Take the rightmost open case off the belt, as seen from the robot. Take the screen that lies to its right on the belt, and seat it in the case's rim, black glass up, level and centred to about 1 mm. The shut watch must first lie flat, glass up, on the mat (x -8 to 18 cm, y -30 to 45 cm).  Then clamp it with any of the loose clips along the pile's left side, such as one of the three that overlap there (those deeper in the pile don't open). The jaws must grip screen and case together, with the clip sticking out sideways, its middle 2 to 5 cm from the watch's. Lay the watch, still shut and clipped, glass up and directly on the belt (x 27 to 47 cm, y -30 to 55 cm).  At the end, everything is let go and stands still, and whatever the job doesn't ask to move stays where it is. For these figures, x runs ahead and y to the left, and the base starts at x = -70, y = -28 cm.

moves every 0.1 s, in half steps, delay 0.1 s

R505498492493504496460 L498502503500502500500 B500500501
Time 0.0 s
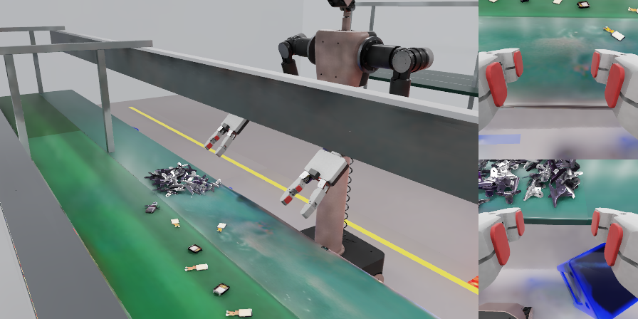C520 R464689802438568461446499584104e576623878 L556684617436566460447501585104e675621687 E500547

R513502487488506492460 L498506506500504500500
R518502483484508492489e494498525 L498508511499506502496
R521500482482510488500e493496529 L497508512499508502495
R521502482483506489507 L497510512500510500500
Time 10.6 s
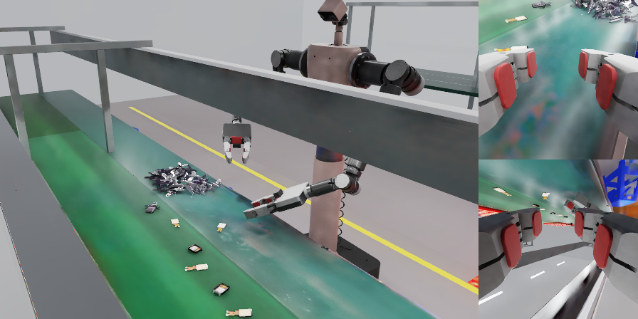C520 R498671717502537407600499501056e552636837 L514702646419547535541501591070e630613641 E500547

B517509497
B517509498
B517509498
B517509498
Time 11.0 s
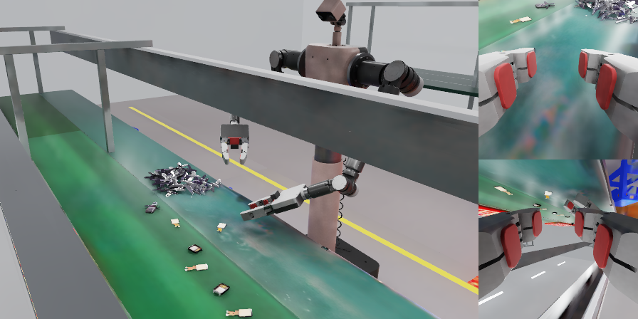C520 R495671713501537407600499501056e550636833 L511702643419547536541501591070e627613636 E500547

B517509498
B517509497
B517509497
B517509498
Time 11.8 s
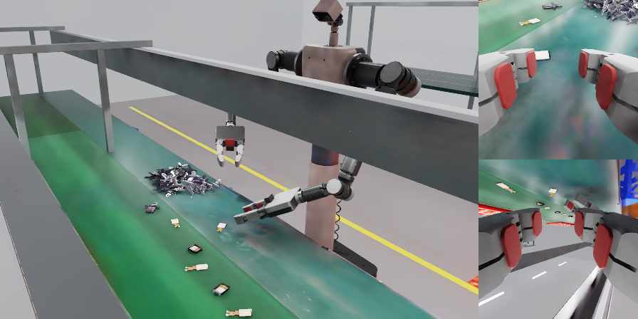C520 R490671706501537407600499500056e545636825 L505702635419547536542501591070e621613628 E500547

B518509498
B518509498
B517509498
B517509498
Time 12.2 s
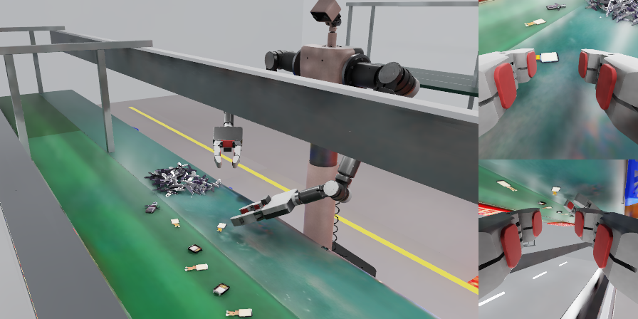C520 R487671702500537407600499500056e543636821 L501702631420547537542501591070e617613623 E500547

B517509497
B517509498
B517509498
B517509498
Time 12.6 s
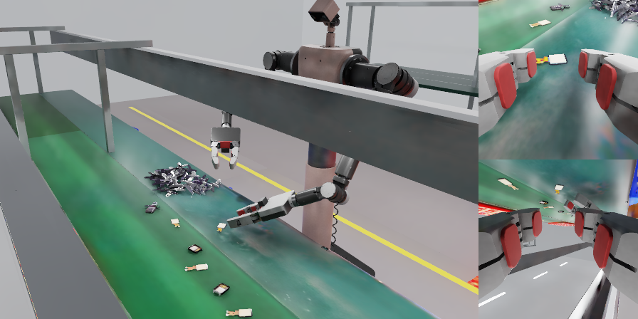C520 R484671698500537407600499499056e540636817 L498702627420547537543501590070e614613619 E500547

B517509497
B517509498
B517508498
B517509498
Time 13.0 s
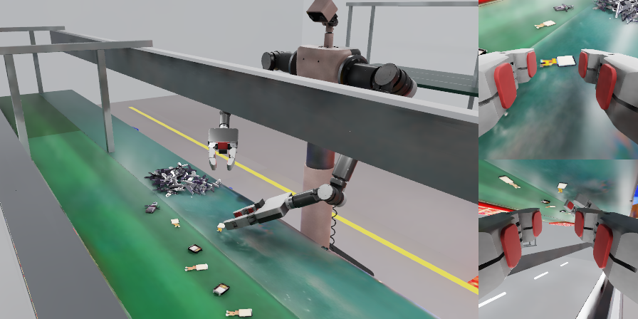C520 R481671695499537407600499499056e538636813 L495702624420547537543501590070e611613615 E500547

B517509497
B517509497
B518509498
B518509498
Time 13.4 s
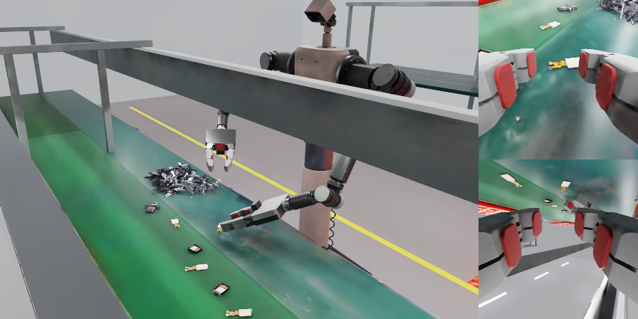C520 R478671691499537407600499498056e535636809 L492702620420547538543501590070e608613611 E500547

B518509498
B517509498
B517509498
B517509498
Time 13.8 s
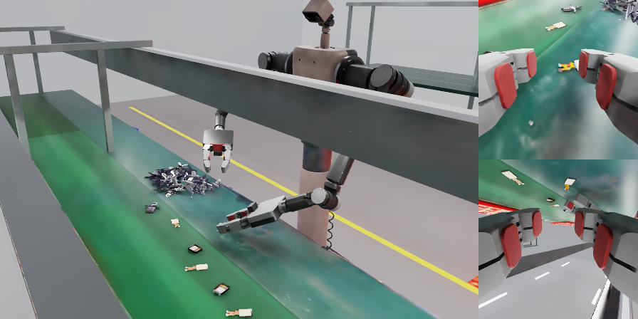C520 R475671687499537407600499498056e533636805 L488702616420547538544501590070e604613606 E500547

B517509498
B517509498
B517509498
B517509497
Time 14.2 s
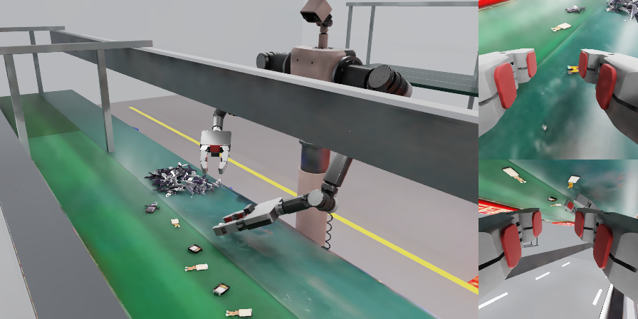C520 R472671684498537407600499498056e530636801 L485702612420547538544501590070e601613602 E500547

B517509497
B517509498
B517509498
B517509498
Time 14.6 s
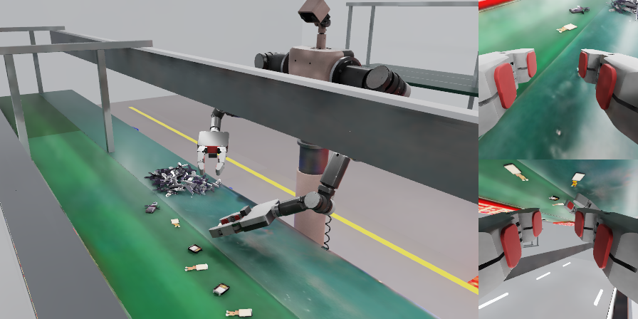C520 R469671680498537407600499497056e528636798 L482702609421547539544501590070e598613598 E500547

B517509498
B517509498
B517509498
B518509498
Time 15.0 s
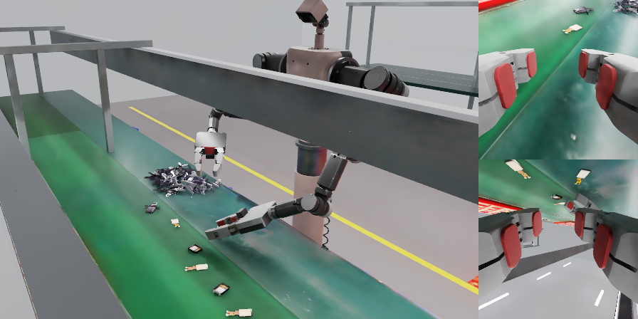C520 R466671676497537407600499497056e525636794 L478702605421547539545501589070e594613594 E500547

B518509497
B518509498
B517509498
B517509498
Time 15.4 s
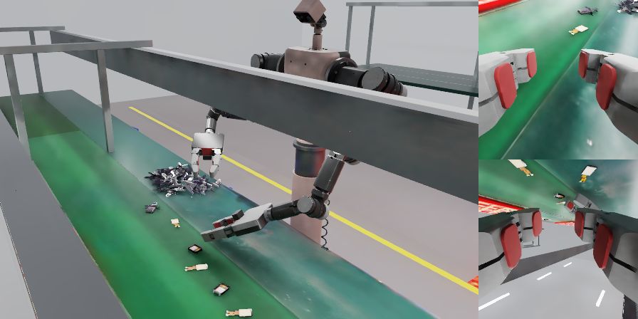C520 R463671673497537407600499496056e523636790 L475702601421547539545501589070e591613590 E500547

B517509497
B517509498
B517509498
B517509498
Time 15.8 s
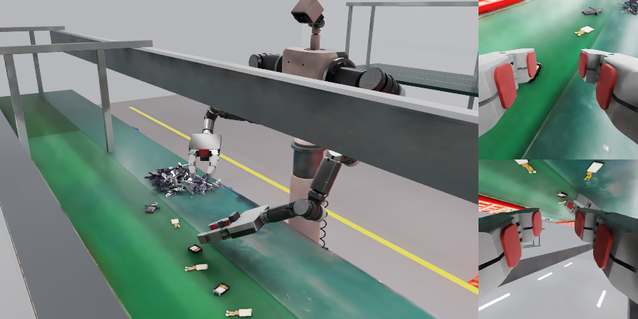C520 R460671669497537407600499496056e520636786 L472702598421547540546501589070e588613586 E500547

B517509497
B517509498
B517509498
B517509498
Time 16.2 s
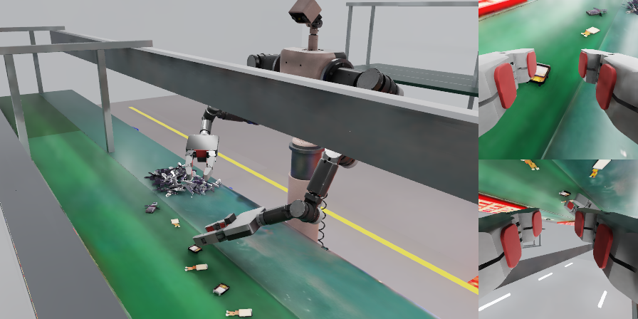C520 R457671666496537407600499496056e518636782 L468702594421547540546501589070e584613581 E500547

B517509498
B517509498
B517509497
B517509497
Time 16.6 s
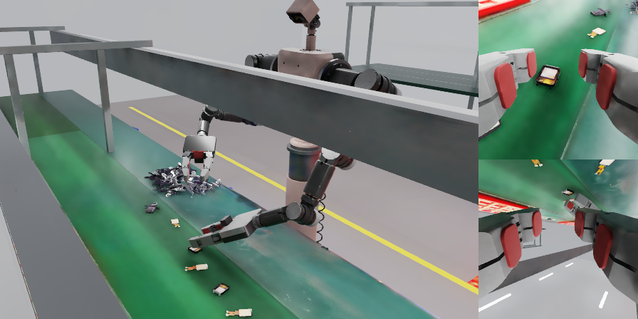C520 R454671662496537407600499495056e515636778 L465702591421547540546501589070e581613577 E500547

B517509498
B513507498
B509504499
B505502499
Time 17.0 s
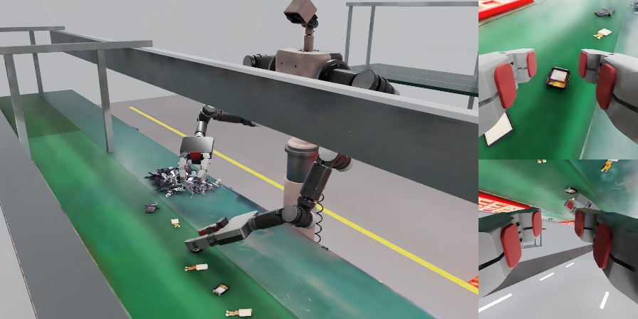C520 R451671659496537407600499495056e513636775 L462702587422547541547501588070e578613574 E500547

hold
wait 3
L499502502
L501504503
L502506501499502502500
